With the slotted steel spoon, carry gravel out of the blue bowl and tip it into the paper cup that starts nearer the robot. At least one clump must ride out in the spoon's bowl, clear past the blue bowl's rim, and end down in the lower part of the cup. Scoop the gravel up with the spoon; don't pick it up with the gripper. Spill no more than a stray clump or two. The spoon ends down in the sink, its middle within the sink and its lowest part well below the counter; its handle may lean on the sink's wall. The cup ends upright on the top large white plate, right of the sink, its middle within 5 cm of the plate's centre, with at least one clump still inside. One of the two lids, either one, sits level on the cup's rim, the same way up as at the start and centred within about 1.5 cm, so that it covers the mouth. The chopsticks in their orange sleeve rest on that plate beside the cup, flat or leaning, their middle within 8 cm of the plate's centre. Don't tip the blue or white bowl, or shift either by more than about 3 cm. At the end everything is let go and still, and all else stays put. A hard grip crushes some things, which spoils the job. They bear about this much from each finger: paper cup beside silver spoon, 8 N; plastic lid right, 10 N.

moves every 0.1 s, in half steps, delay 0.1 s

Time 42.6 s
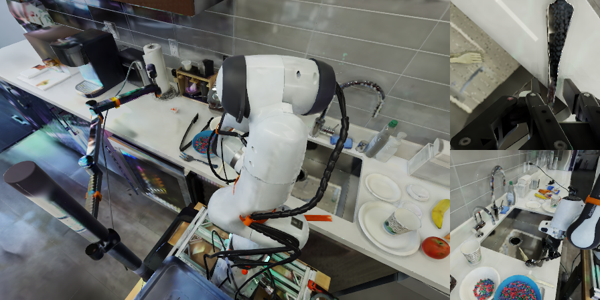C549 R527716394496599513404500473028e524555339

R500498498500500500477
R500498498500500500486
R497500496500500500493
hold
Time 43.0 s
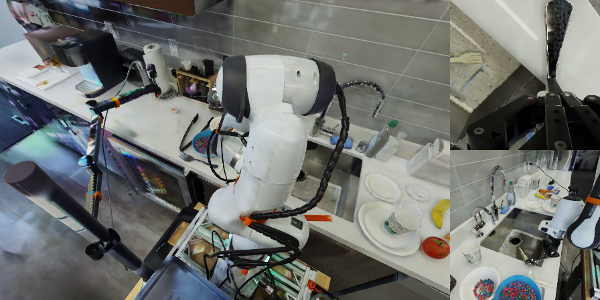C549 R527715394497599513404500473000e524555339

hold
hold
hold
hold
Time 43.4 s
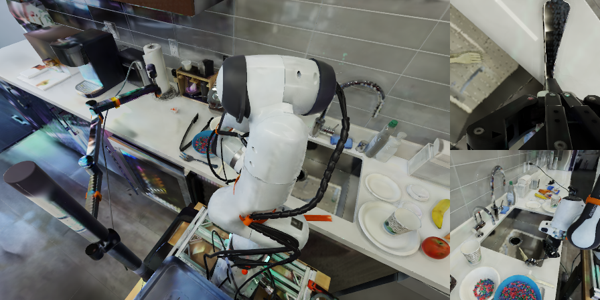C549 R527716394496599513404500473000e524555338

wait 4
R500482502
R500466502
R495440505498502502500
R484418504
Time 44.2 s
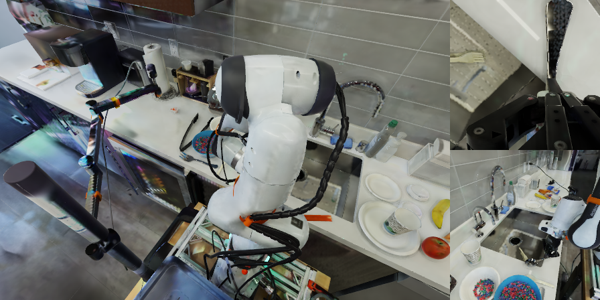C549 R528714395497599513404501474000e524554336

R450404517494512511500
R420398532492520517500
R393398546489528524500
R379400560488530526500
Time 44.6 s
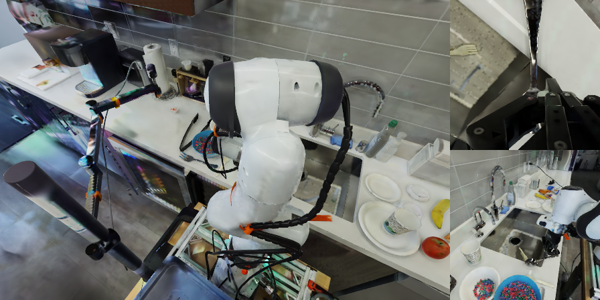C549 R521703398493599511402495481000e520550324

R373404569486532528500
R371408571486532530500
R369412573484532533500
R369414571484532533500
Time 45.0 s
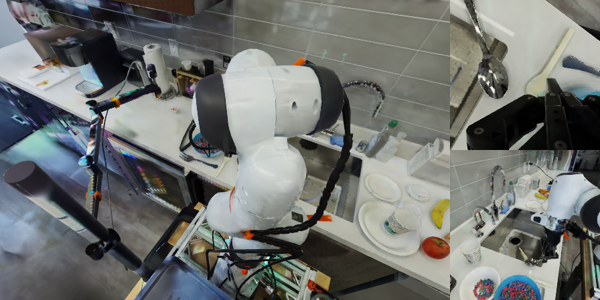C549 R504690407482598509402482497000e516548316

R376418568478532531500
R382424564472532532500
R395438554462532530500
R404450548454530531500
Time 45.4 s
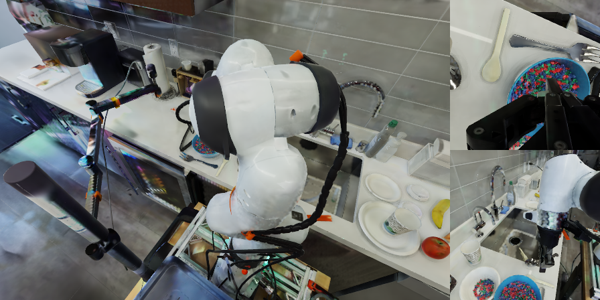C549 R487677416470595504406469515000e516548316

R419466540442528531500
R432478536434526530500
R446486532428526531500
R456490533423524529500
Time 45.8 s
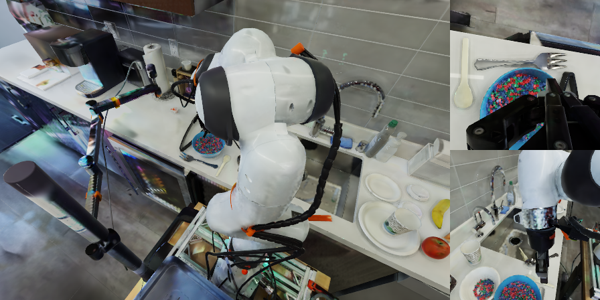C549 R476670418457589486414465537000e517550325

R458490532421524530500
R458488532419524530500
R456488531419524530500
R458486530419524530500
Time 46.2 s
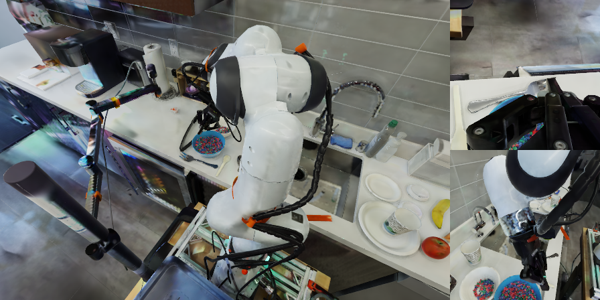C549 R470668419443573462425473560000e522556342

R460486530419522530500
R462484530419522530500
R470488529431518526500
R478492527442514520500
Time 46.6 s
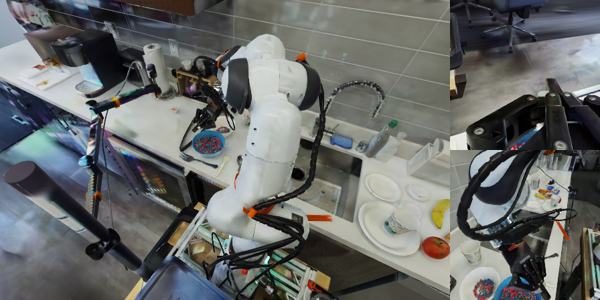C549 R464665421429547447436489576000e527566356

R487494522464508513500
R492494517477504507500
R496492513486500504500
R499490510492500503500
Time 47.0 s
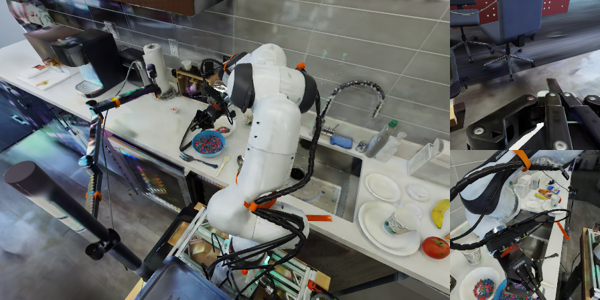C549 R461665422424533444440498580000e530573364

R499492508494498503500
R499494506494498503500
R499498506494500503500
R499504506
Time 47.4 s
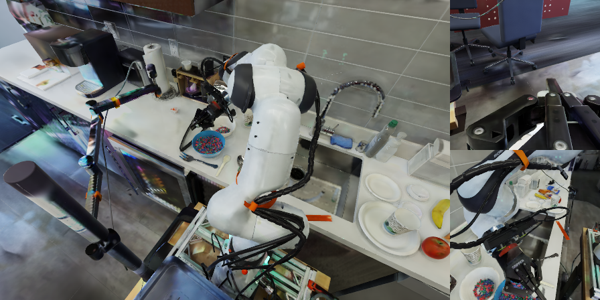C549 R461664423424531443440499580000e530574364

R501506504
R500506502
hold
hold
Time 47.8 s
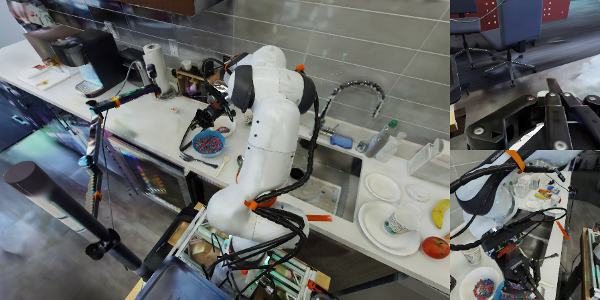C549 R461664424423529443441500580000e530575366

hold
hold
R502498498
R504498497
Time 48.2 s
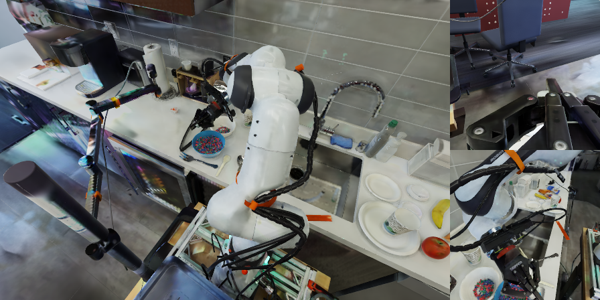C549 R461665424423530443440500580000e529575366

R504498497
R502498498
R501498496
R501498496
R511506492518494497536
R521514489534490495536
R534528483555482492532
R545540475573478489523
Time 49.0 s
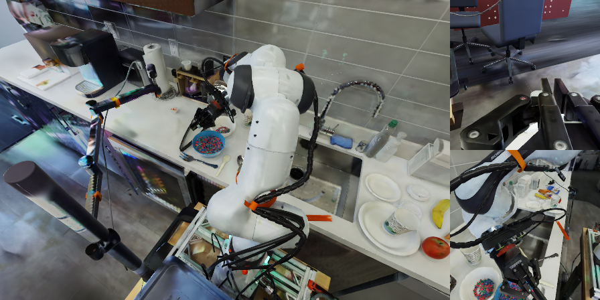C549 R462664424424531443439496579012e529575365

R550544469583474488515
R553546464589472487506
R555546460591470485500
R557548458591470485500
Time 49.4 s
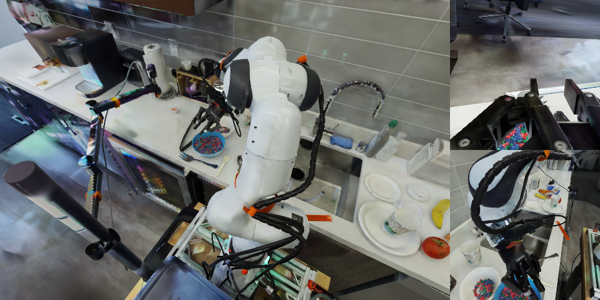C549 R468670424431556453431468564036e527566356

R562550453589470483500
R567552448584468482500
R577554442578468479500
R584556439571468476500
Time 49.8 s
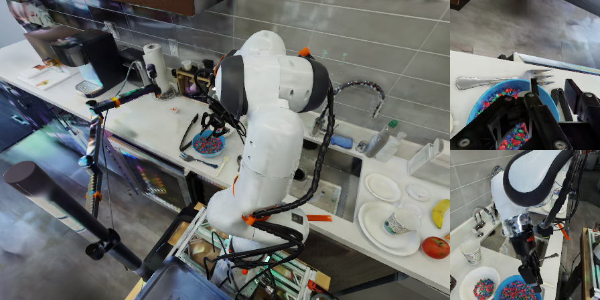C549 R476677421440575473421451537036e523556341

R596560434562468471500
R605562430556468466500
R618566424547468461500
R630570421540468456500
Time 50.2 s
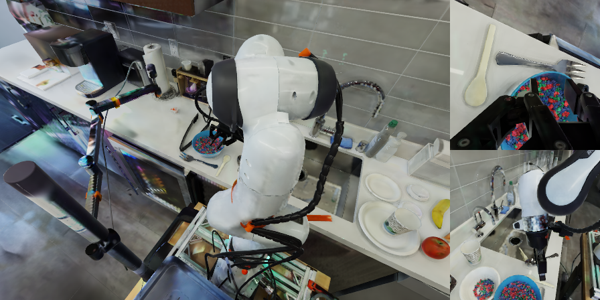C549 R489686414453588490412454511036e520551330

R640572417536466452500
R646572416533466451500
R646570418531466449500
R646570418531466449500
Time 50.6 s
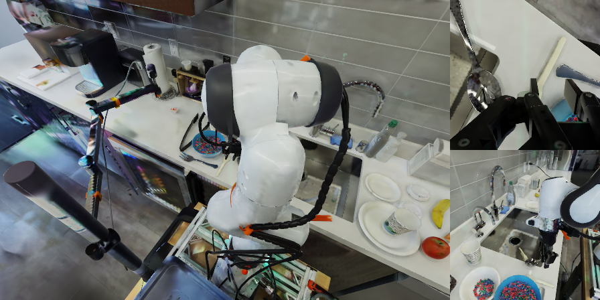C549 R505695405471596500404471496036e519549323

R622556432526470456500
R597544444519472465500
R560526467513478478500
R533514487508482487500
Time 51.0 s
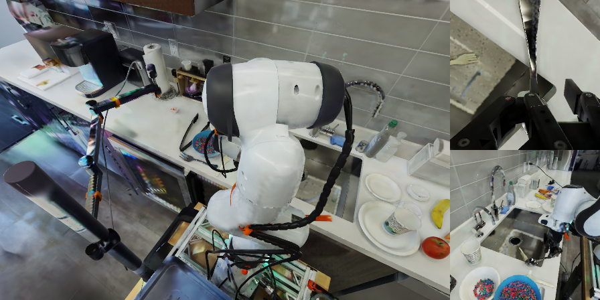C549 R524705394492599510402494483036e520549323

R516508500505488491500
R511504505503490493500
R508506503503490495500
R508506503503492495500
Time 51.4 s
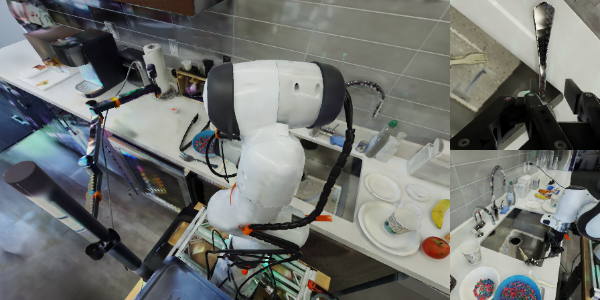C549 R527706392495599512402498479036e520549323

R506506501501494496500
R504506499
hold
hold
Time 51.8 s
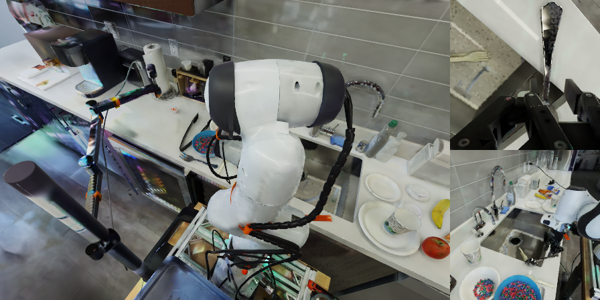C549 R528706393497599513403500476036e520550324

R496500501
R496498501
hold
hold
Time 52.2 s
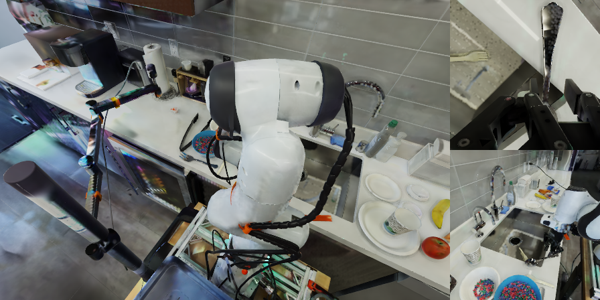C549 R528707393497599513403500475036e520550325

hold
hold
R498516502
R499536504
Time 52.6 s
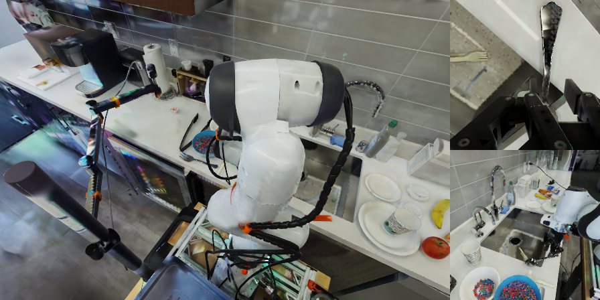C549 R528707393497599513403500476036e521550325

R497546505
R497552505
R497546508
R500538514
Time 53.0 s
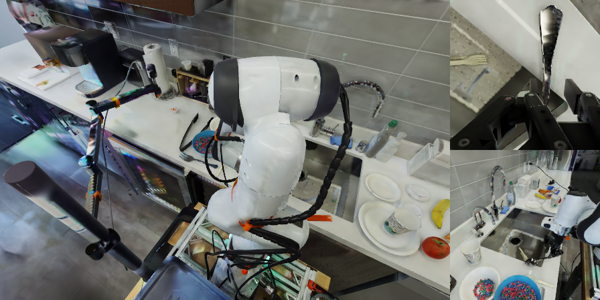C549 R528711392498599513403501477036e522552331

R502530514
R502524514
R502518512
R499514510
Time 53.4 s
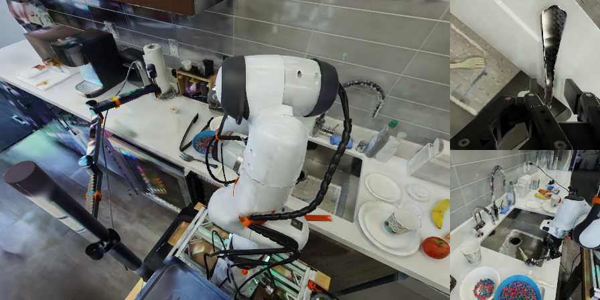C549 R528715392498599513403501477036e524554337

R499510510
R501508510
R501506508
R501506508
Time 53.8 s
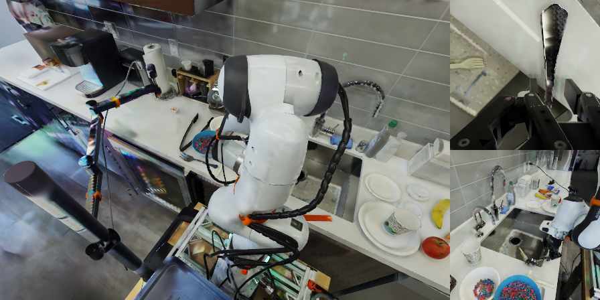C549 R528716393498599513403501477036e525555338

R501506508
R501504506
R501504504
hold
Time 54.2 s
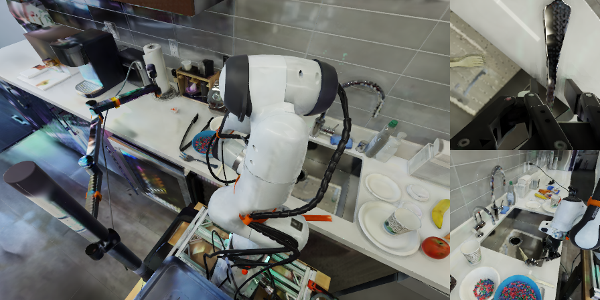C549 R528716394497599513403500476036e526555339

hold
hold
hold
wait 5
R502498498500500500464
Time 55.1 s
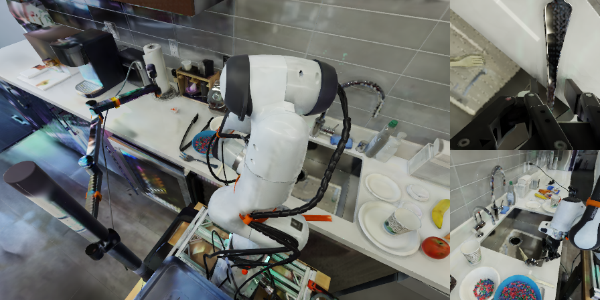C549 R528717394497599513403500476036e526555340

R502498498500500500464
R502498498500500500467
R500498498500500500477
R500498498500500500486
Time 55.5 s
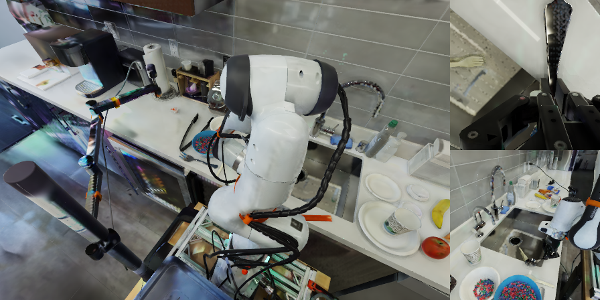C549 R528717394497599513403500476012e526555340

R498498498500500500490
R498498498500500500490
R498498498500500500490
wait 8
R500484498
R500472500
R500454500
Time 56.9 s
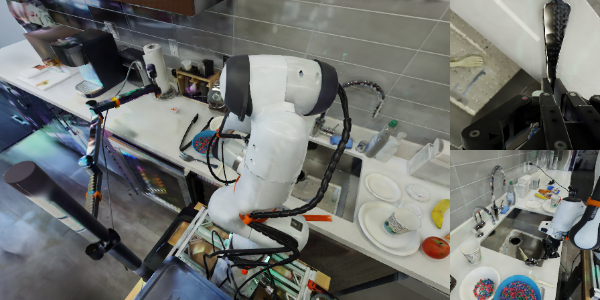C549 R528717394497599513403500476010e526555340

R498438500
R498438498
R499444494
R499462492
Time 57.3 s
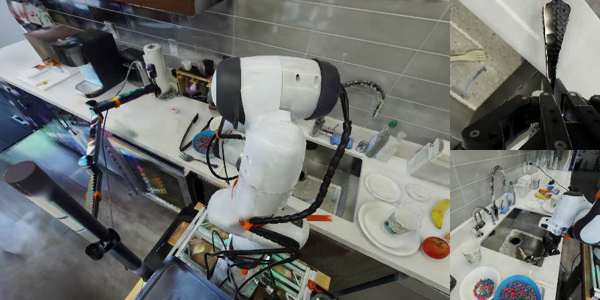C549 R528710395497599513403500476010e522552331

R499478492
R499490494
R499498496
hold
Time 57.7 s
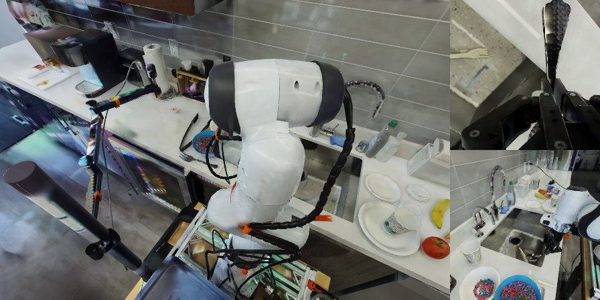C549 R528706394498599514403501476010e520550324

hold
hold
hold
R498498502
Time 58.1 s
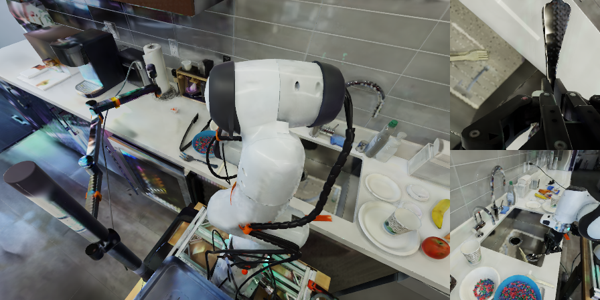C549 R528706393497599513403500476010e520550324

R499498504
R499498504
R499498504
hold
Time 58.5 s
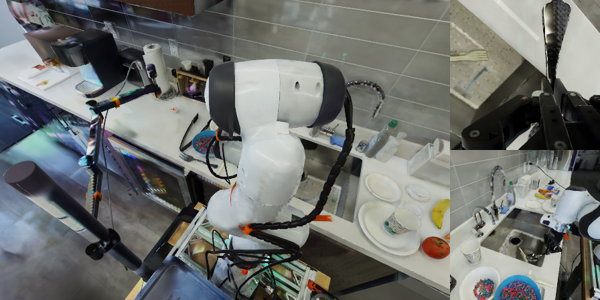C549 R528706393497599513403500477010e520549324

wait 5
R477486511495506509490
R453470523490510516490
R419444544486518526490
R395424558483526533490
R380412564481530537490
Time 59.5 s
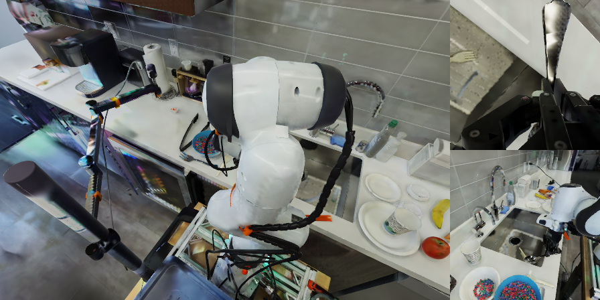C549 R523704395491599508402493480010e520549322

R372410567479532539490
R370412565480532541490
R370418565478532542490
R370422565476532542490
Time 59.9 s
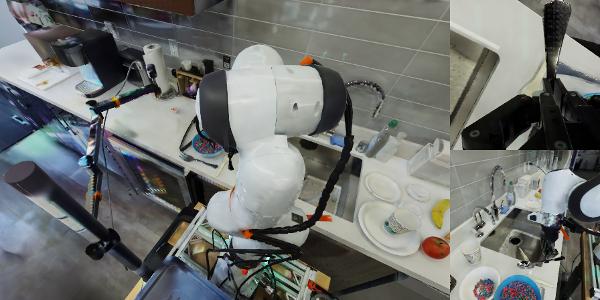C549 R503688406471596499404471499010e518548317

R372426567474532542490
R378436566469532539490
R386448565463532536490
R399464559454530531490
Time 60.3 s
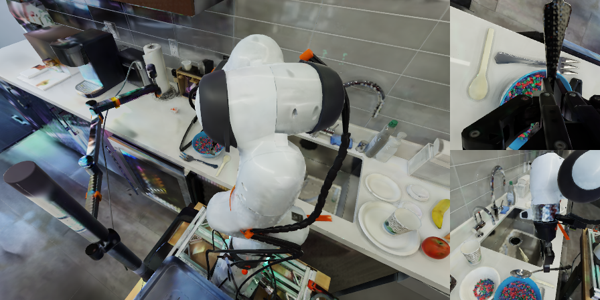C549 R488675412455589494411456515010e517548318

R409476554446528530490
R424490547437526525490
R436500546428526522490
R447506542424524519490
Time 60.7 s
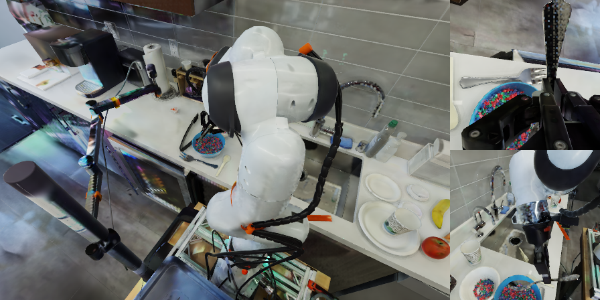C549 R474667417442578479422453541010e520551329

R458510542419522516490
R464512542419520516490
R464512542417520514490
R464512542417518514490
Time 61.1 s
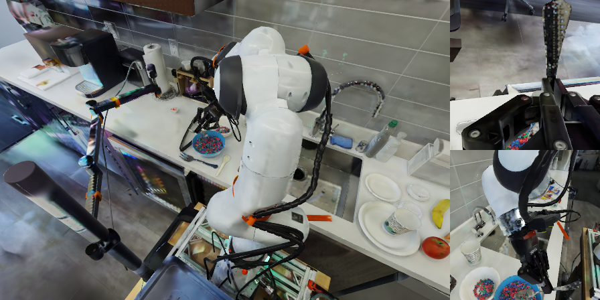C549 R468664419433562458430469565010e523558345

R460510542417520516490
R464510542432518516490
R465508539443516514490
R475508534463512511490
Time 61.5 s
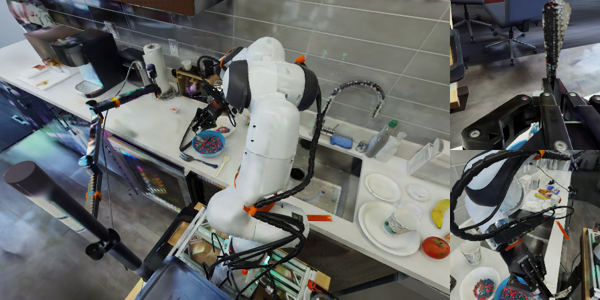C549 R464664421428541444436493577010e527569359

R482506529477508509490
R485504524487508508490
R487502520493506507490
R486504518495506507490
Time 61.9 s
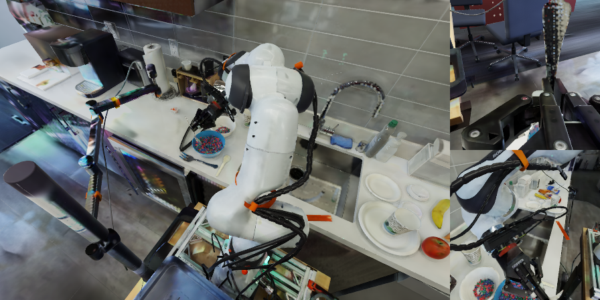C549 R463664422426534442438500578010e528574365

R486506516495506507490
R488508514495506505490
R491508509497504505490
R495506505
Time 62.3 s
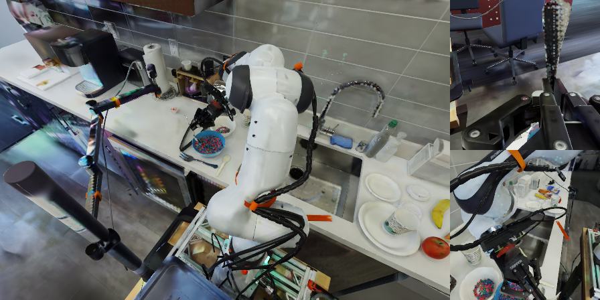C549 R461665424424531443440500580010e529575366

R498502502
hold
R500496500
hold
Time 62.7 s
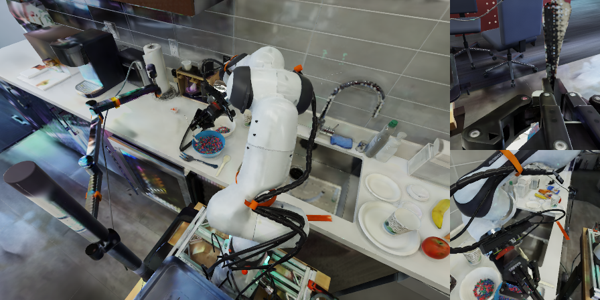C549 R461665425423530443440500580010e529577367

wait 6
R504528497497500505490
R506556499492500511490
R506574499490500514490
R506586501490500514490
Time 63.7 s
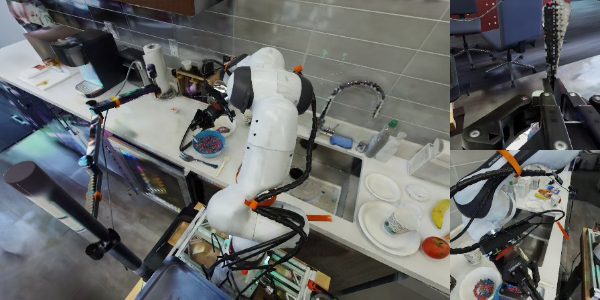C549 R461667424423528443440501580010e530578368

R505582507495500509490
R506574513501498504490
R511564523513498492490
R520558525521496481490
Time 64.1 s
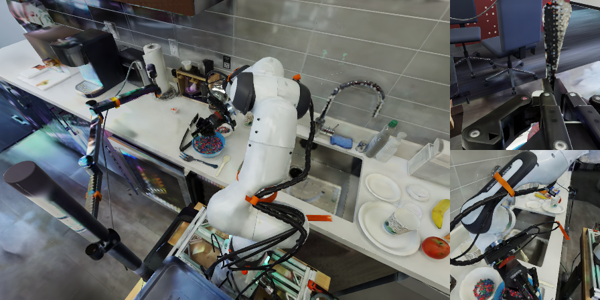C549 R462678424421523443441502581010e531584372

R524552527526496470490
R525544523529494465490
R525542517532494459490
R522540509532496457490
